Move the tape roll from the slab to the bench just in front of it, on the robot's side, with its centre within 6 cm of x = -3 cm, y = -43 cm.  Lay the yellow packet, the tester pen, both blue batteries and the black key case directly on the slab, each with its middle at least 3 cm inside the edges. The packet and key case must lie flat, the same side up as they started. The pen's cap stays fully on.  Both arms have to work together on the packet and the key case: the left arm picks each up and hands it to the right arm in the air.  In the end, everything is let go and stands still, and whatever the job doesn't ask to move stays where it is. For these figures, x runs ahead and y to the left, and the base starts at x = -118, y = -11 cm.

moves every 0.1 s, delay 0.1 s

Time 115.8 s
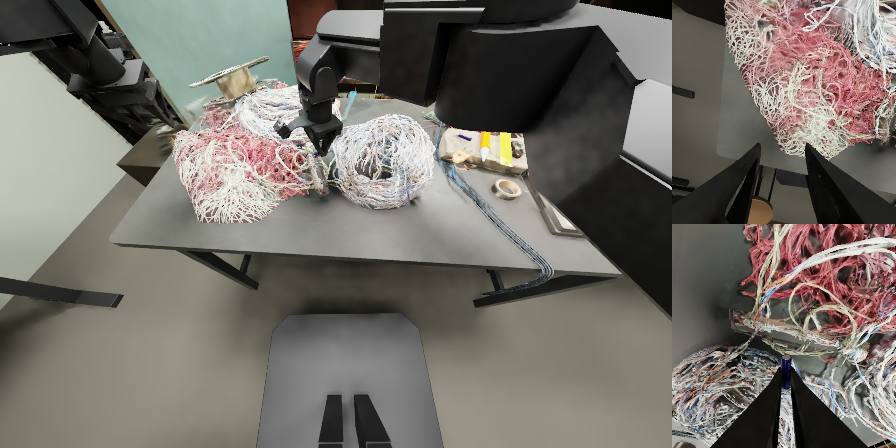C559 R489579355499600499450501586009e541507313 L406552344497599517598499520049e380487266

R509499503
R508499503
R508499503
R508499503
R507499503
R504499502
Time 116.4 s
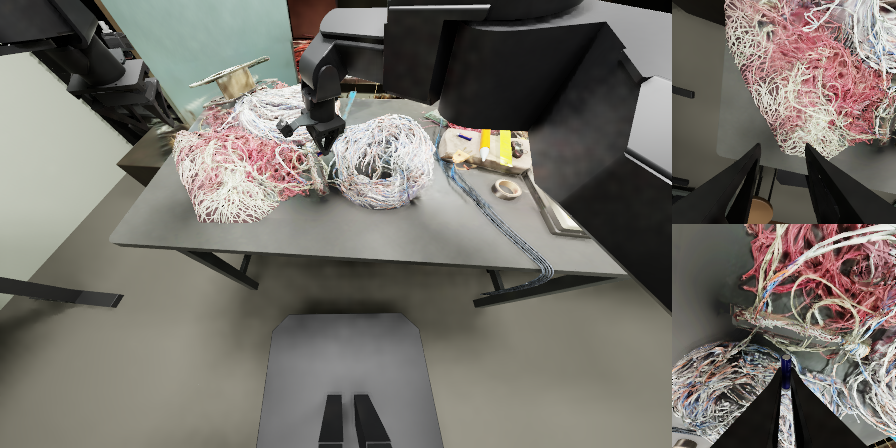C559 R491579355499600499450501587009e542506313 L406552344497599517598499520049e380487266

hold
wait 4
R511492501500501500500
R523485503500503500500
R535482507501508500500
R539485509501512499500
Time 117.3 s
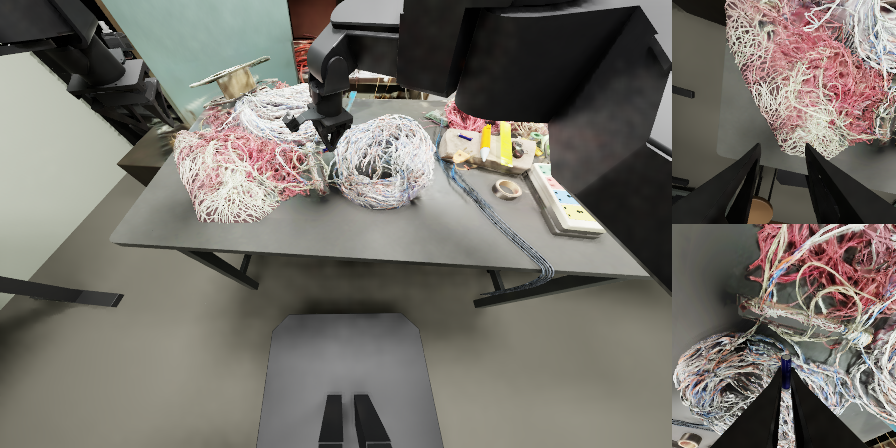C559 R496575356499600498453501588009e548504314 L406552344497599517598499520049e380487266

R537489504500511499500
R534495502500512499500
R535497502499513500500
R534499502499512500500
R535500504500512500500
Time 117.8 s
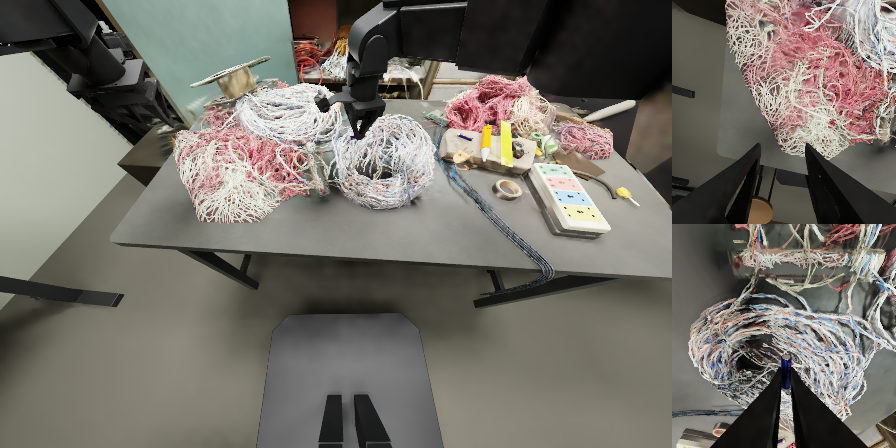C559 R513571359499600499473500596009e563498313 L406552344497599517598499520049e380487266

R534500503500513500500
R533500503499513500500
R534500503499512500500
R535500505500513500500
R534500504500513500500
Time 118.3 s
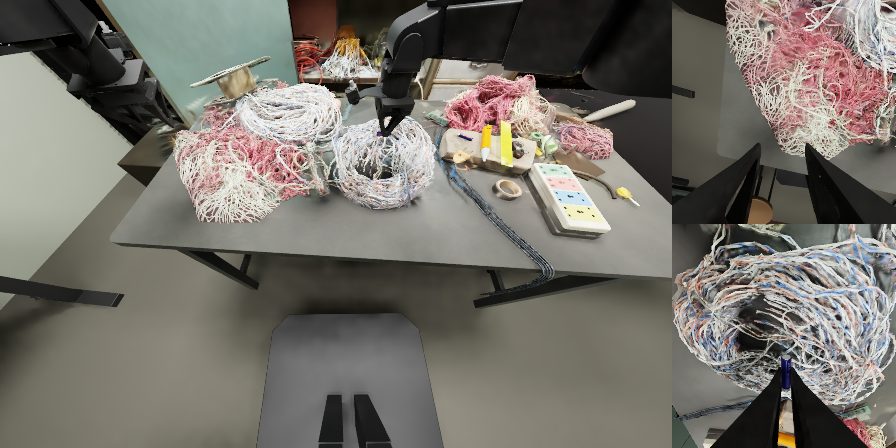C559 R531571362500600500498500600009e578497311 L406552344497599517598499520049e380487266

R535499504500514500500
R535499504499514501500
R533499504499513501500
R536500505500514500500
R537500506500515500500e516495492
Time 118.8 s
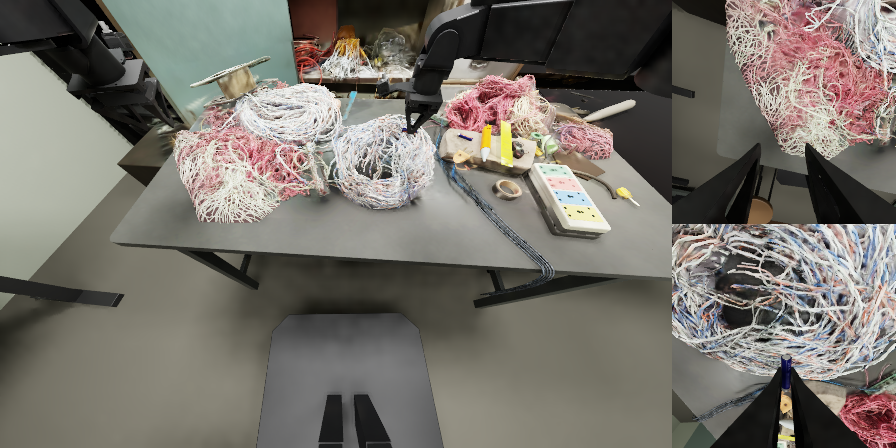C559 R548571365500600500521501598009e589497307 L406552344497599517598499520049e380487266

R536500505500514500500e514495493
R538499507500514499500
R537499507500515500500
R539500508501515500500
R541500508500516500500
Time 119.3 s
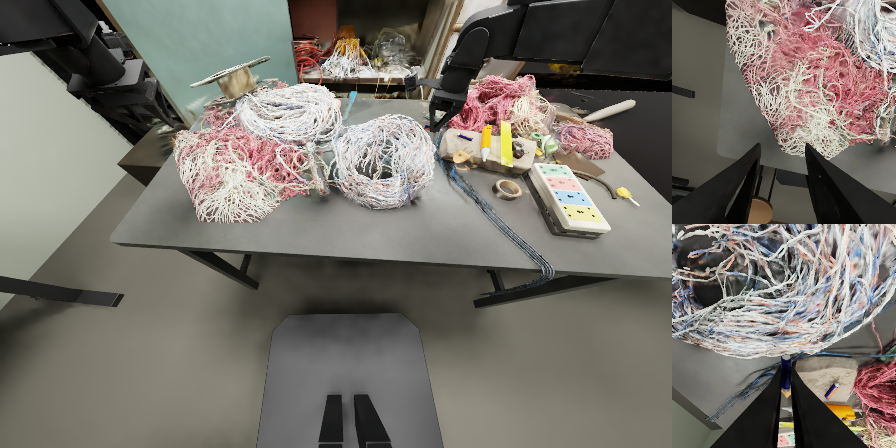C559 R564571367500600499542501591009e596496304 L406552344497599517598499520049e380487266

R542500508500517500500
R540501509500516500500
R539507507500514500500
R538513507500513500500
R534518504499511500500
